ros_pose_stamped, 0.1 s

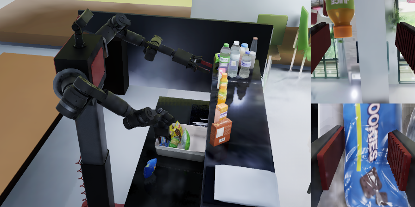R 366 130 47, 5 37 -93, 99 -13 0, 38. L 620 198 572, 94 -23 -26, 26 96 7, 63. Camera 488 -1562 1513, -8 82 -56, 99 10 0
right_pose: {position: {x: 0.3655, y: 0.1304, z: 0.0468}, orientation: {x: -0.739, y: -0.646, z: -0.144, w: 0.127}}
right_gripper: {position: 0.0381}
left_pose: {position: {x: 0.6203, y: 0.1984, z: 0.5716}, orientation: {x: 0.126, y: 0.785, z: -0.052, w: 0.604}}
left_gripper: {position: 0.0630}

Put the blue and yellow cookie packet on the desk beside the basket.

right_pose: {position: {x: 0.3656, y: 0.1291, z: 0.0562}, orientation: {x: -0.738, y: -0.648, z: -0.143, w: 0.126}}
right_gripper: {position: 0.0356}
left_pose: {position: {x: 0.6203, y: 0.1984, z: 0.5717}, orientation: {x: 0.127, y: 0.786, z: -0.052, w: 0.603}}
left_gripper: {position: 0.0644}
